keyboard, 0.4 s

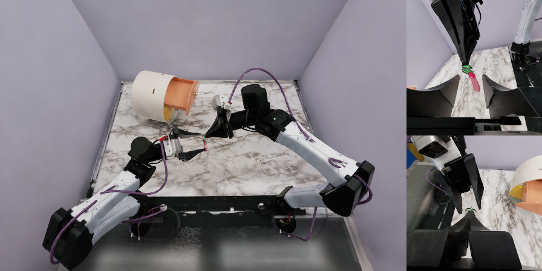R 18 553 321, -95 28 -12, -12 2 99, 2. L -15 587 304, 96 -14 22, 25 29 -92, 56. Camera 852, 0 87 49, 100 0 0

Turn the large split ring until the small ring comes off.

R> x2 L> i4 q1 x1
